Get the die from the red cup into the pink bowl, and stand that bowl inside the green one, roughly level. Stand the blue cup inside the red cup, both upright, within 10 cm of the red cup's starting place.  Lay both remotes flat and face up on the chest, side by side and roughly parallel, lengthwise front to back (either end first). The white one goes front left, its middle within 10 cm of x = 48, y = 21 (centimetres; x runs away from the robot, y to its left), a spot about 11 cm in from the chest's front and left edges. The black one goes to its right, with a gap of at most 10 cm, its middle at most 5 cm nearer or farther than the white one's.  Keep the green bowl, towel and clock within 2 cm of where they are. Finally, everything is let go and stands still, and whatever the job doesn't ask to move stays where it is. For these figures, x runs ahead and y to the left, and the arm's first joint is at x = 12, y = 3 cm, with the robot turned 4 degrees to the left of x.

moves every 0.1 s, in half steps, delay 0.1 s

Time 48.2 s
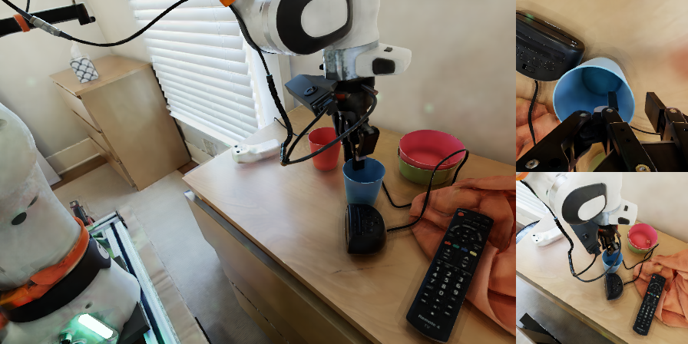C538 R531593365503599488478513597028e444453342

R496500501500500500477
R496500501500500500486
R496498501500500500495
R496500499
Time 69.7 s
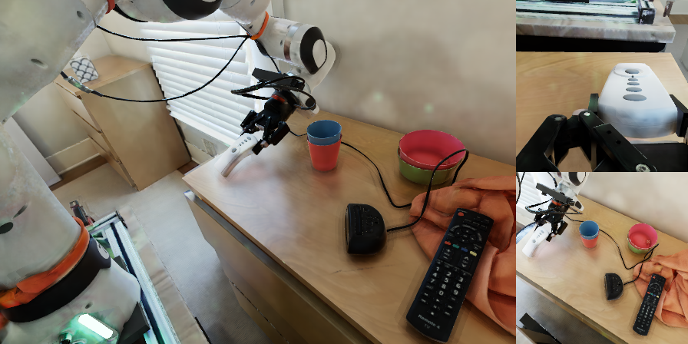C538 R473601404430541441435500576065e463503372

R510540489510490489490
R510540489508490490490
R509534486507490492490
R509530486507490492524
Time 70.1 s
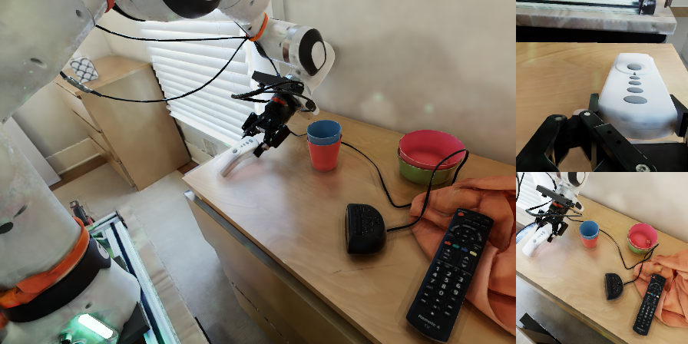C538 R473603404431543442435500576065e463503372

R509526486505490491524
R509524486505490491524
R509522486505490493518
R509518486505490493509
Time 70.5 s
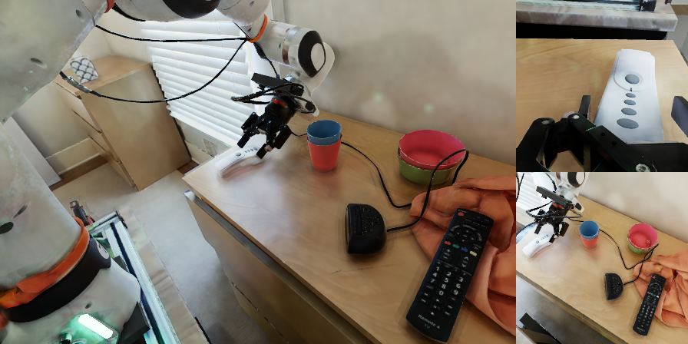C538 R473605404431544442435500576083e463503372

R508512488504492495500
R505504491503494497500
R504498495
R503496497
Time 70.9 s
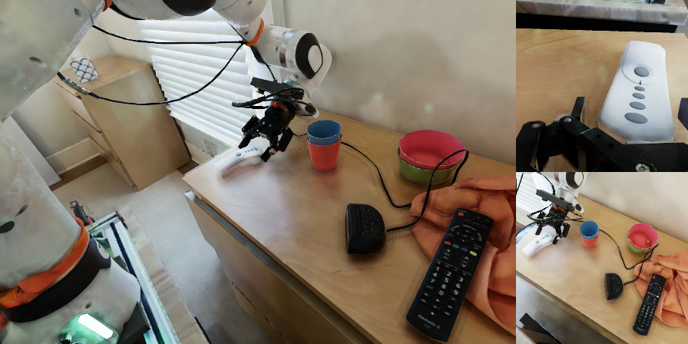C538 R474607403435546440432500574088e462502372

hold
hold
hold
hold
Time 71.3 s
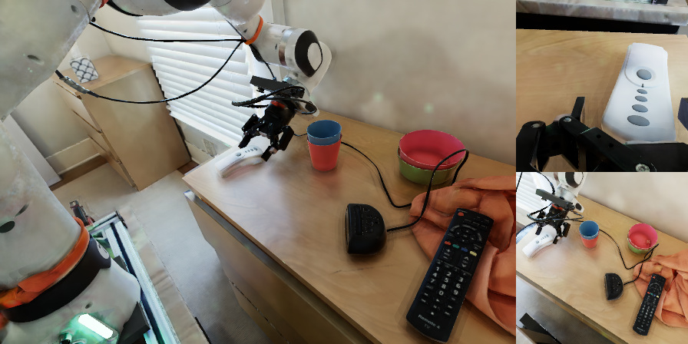C538 R474606403435547440432500573088e462501372

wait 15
R501500504
hold
hold
hold
